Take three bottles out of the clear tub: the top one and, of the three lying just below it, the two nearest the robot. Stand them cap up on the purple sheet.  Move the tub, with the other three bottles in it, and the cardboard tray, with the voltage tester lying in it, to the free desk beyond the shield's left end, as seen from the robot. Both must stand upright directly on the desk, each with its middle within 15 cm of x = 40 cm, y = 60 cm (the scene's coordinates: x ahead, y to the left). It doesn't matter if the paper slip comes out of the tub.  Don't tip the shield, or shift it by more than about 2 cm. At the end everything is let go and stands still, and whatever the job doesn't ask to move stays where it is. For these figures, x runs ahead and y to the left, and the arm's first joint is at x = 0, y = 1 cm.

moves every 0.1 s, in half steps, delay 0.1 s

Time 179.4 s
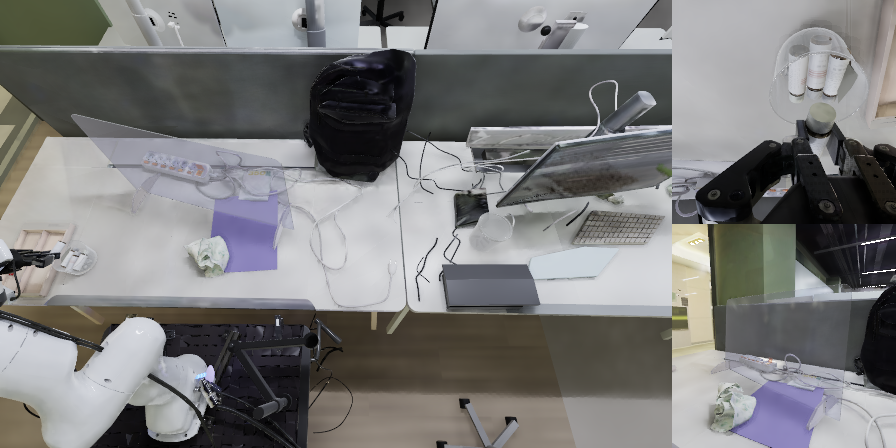C563 R261743344513587548403500526023e336612275

hold
hold
hold
hold
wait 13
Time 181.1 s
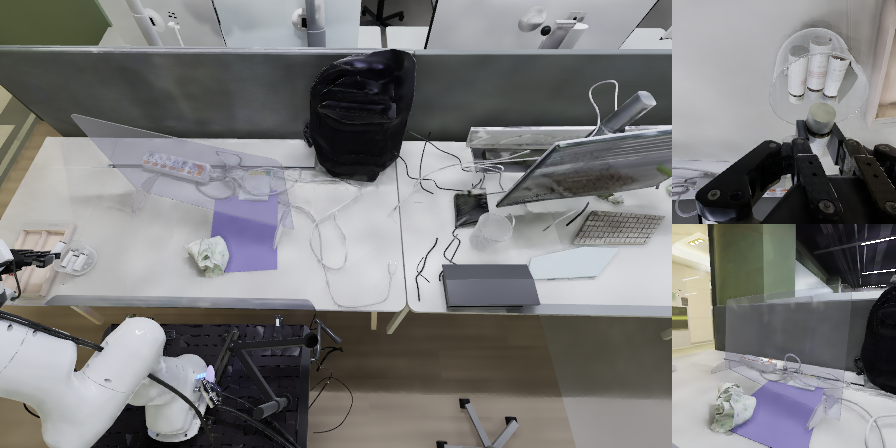C563 R261743344513587548403500526023e336612276

R514496503496492498490
R530494506491486495490
R560488510482474491490
R584484511476464490490
R573480506479470494490
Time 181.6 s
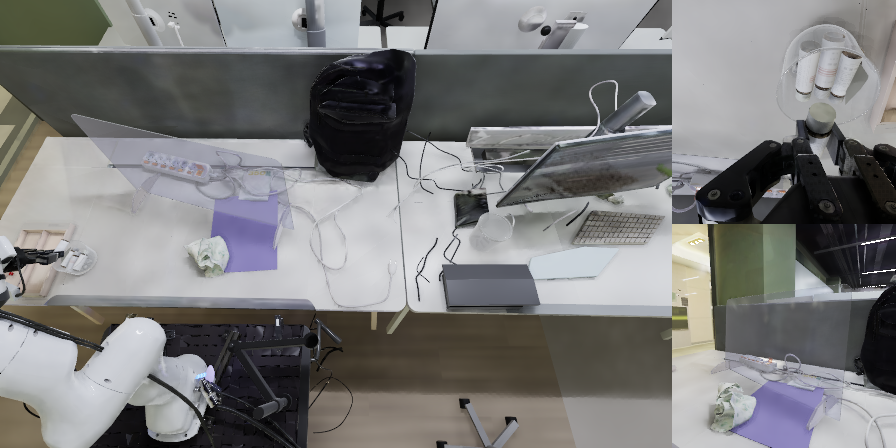C563 R264744346514588546402506519023e337611276

R580474501476468494490
R584472493474464494490
R565478486478468495490
R574476491478466495490
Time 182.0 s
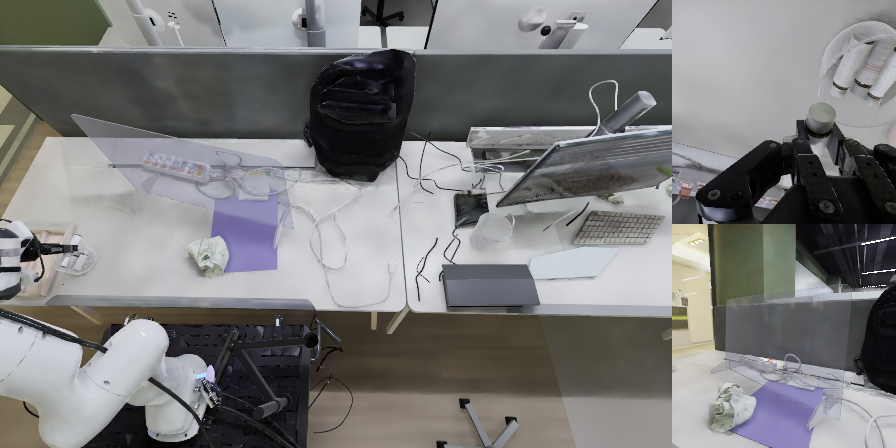C563 R275742350514591538401513504023e344607278

R581474492476462494490
R564478488479468496490
R572474494478466495490
R579474495477462493490
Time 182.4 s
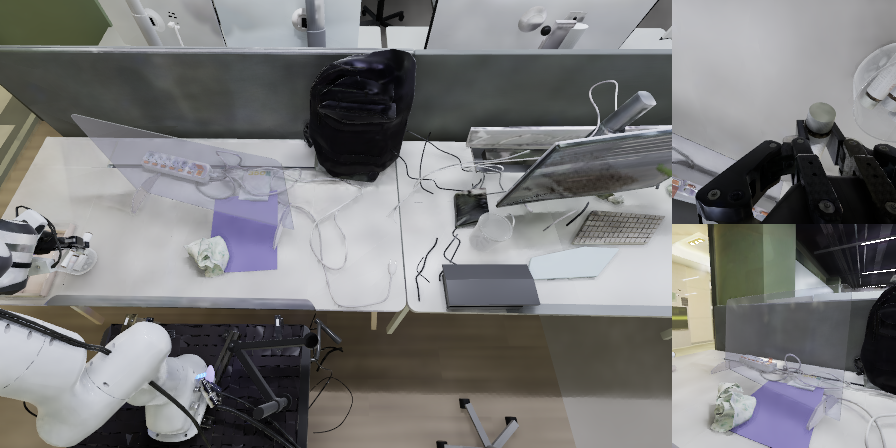C563 R286740351514594530403518487023e350604278

R564476492482468495490
R576474496480468495490
R583472495478464491490
R569476492481470493490
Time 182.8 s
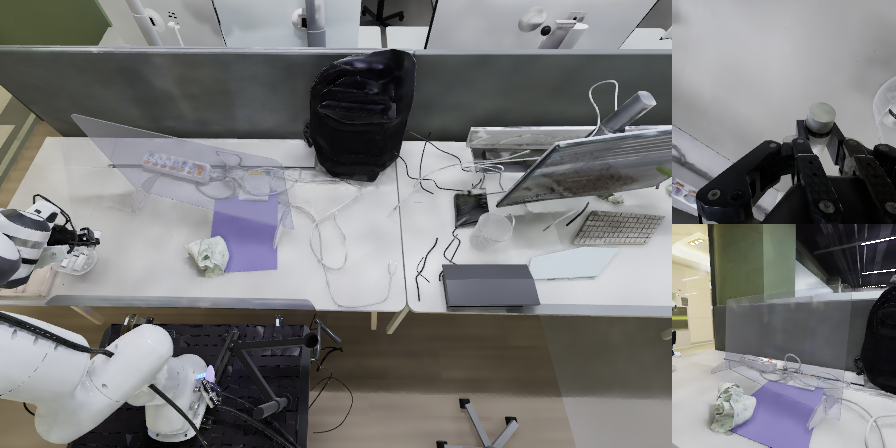C563 R295739353513597522407520469023e356602278

R578472497480468490490
R585472496479464489490
R571474493482470491490
R578472497480468490490
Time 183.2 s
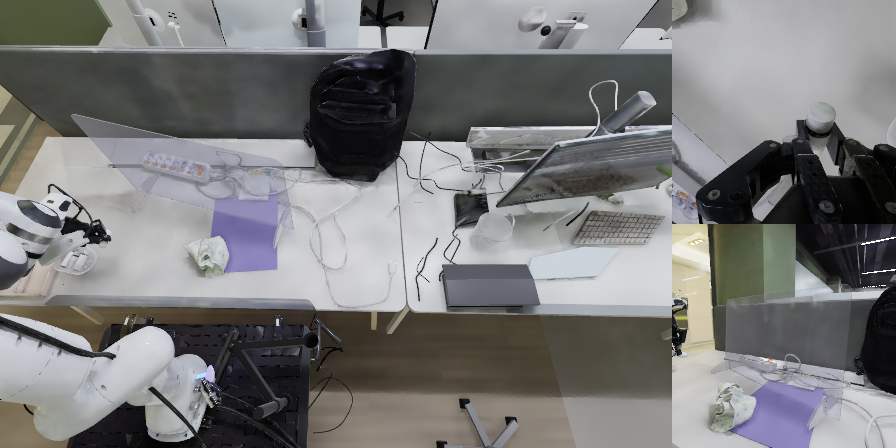C563 R305737355516598514414520453023e360600278

R585470496479464489490
R571474493482472491490
R577472499480470490490
R583472500479466489490
